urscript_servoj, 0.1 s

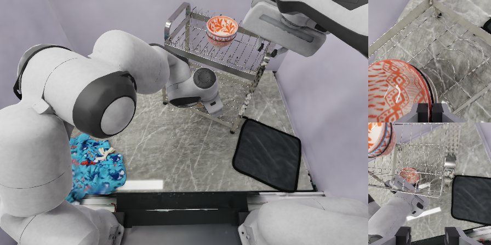R joints 3 -25 1 -126 12 104 65, 431 -239 484, 5 21 -98, -33 -92 -21, 33. L joints -30 29 -6 -117 47 168 31, 512 -110 152, 41 -16 -90, -84 -45 -31, 3. Camera -36 6 856, 51 -2 -86, 0 -100 2
servoj([0.0464, -0.4394, 0.0179, -2.1923, 0.2182, 1.8139, 1.1431]) # right
rq_move(146) # right
servoj([-0.5256, 0.5047, -0.1102, -2.0374, 0.8214, 2.9267, 0.5424]) # left
rq_move(244) # left

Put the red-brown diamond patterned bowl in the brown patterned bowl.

servoj([0.0342, -0.5019, 0.0181, -2.2525, 0.1835, 1.8170, 1.1365]) # right
rq_move(148) # right
servoj([-0.4785, 0.5144, -0.1742, -2.0153, 0.7502, 2.8706, 0.6276]) # left
rq_move(255) # left
